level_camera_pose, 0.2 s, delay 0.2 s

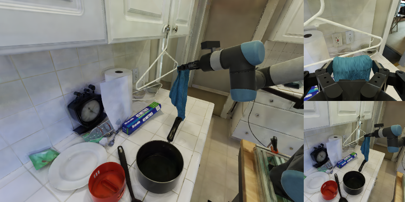R 180 177 645, -52 42 74, 82 0 57, 76. Camera 530, 3 51 86, 100 -7 0
R545544411448542574582500557076

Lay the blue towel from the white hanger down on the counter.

R550547413461548578590500544036
